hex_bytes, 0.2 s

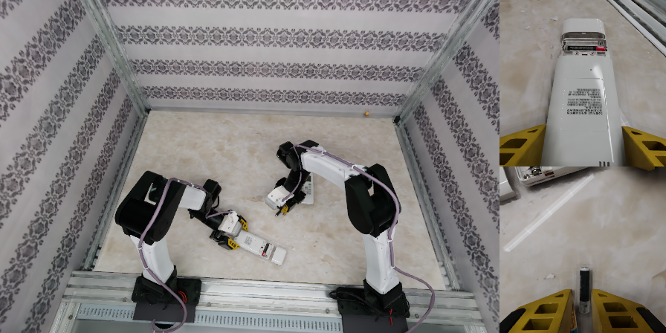R 104 827 357, -31 88 -36, -72 3 69, 14. L -36 860 262, 76 53 -37, -43 0 -90, 53. Camera 872, -1 85 53, 100 1 0

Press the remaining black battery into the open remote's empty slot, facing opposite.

80D7F9826800800800D5E80080080080E8007F7972
